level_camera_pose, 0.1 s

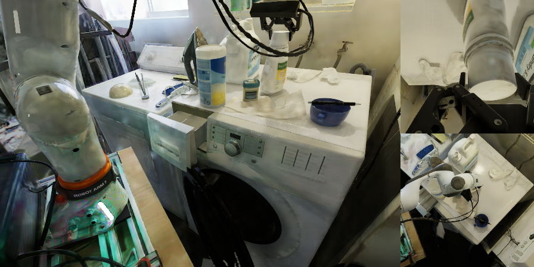R 299 145 822, 27 89 37, -79 -1 62, 68. Camera 354, -4 57 82, 100 8 0
R575536455527589537421499562068

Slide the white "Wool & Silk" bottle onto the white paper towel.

R573531458531587538422500563028
